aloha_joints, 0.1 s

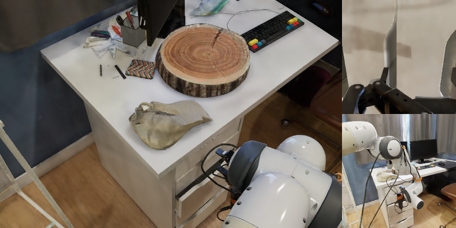R joints 1 76 1 -87 99 103 -72, 589 261 -112, 20 97 -16, 3 16 99, 88. Camera -54 -10 950, 52 38 -77, 59 -81 0
[0.024, 1.325, 0.010, -1.515, 1.730, 1.800, -1.263, 1.00]

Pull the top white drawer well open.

[0.012, 1.377, 0.027, -1.449, 1.742, 1.778, -1.247, 1.00]
